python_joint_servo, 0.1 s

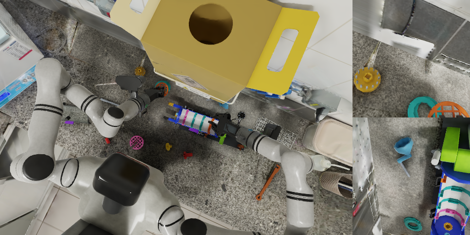R joints 31 46 -117 -88 -45 -65 262, 342 -182 170, 16 67 -73, -94 -11 -31, 19. L joints -67 -84 140 123 141 90 -302, 382 69 96, 60 -13 -79, 22 -92 32, 17. Camera 216 -84 933, 10 4 -99, 41 -91 0
right.servo_j([0.532, 0.800, -2.044, -1.528, -0.781, -1.126, 4.580])
right.gripper.move(0.019)
left.servo_j([-1.176, -1.464, 2.447, 2.145, 2.466, 1.572, -5.276])
left.gripper.move(0.017)

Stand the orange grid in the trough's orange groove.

right.servo_j([0.493, 0.834, -2.005, -1.607, -0.819, -1.076, 4.577])
right.gripper.move(0.020)
left.servo_j([-1.131, -1.398, 2.407, 2.215, 2.423, 1.602, -5.311])
left.gripper.move(0.000)
